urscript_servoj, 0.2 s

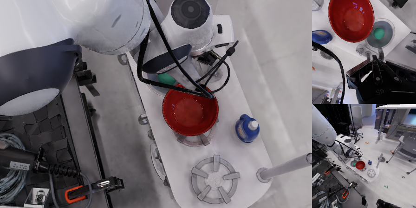R joints 7 67 6 -95 -6 172 -23, 637 172 162, 16 11 -98, -60 80 -1, 0. Camera 440 -183 1130, 6 25 -97, 97 -24 0
servoj([0.1280, 1.1773, 0.1133, -1.6540, -0.0998, 2.9991, -0.3928])
rq_move(255)

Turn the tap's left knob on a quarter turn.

servoj([0.1592, 1.0653, 0.1117, -1.7693, -0.1457, 3.0647, -0.4367])
